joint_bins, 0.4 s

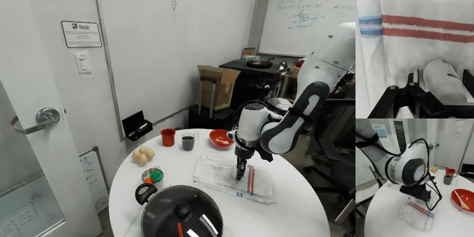R joints -29 69 13 -97 -41 161 -3, 570 -121 28, 0 0 -100, -32 95 0, 64. Camera 446 528 617, 53 -72 -45, -80 -60 1

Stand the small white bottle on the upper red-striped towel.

120 93 137 98 131 120 127 184
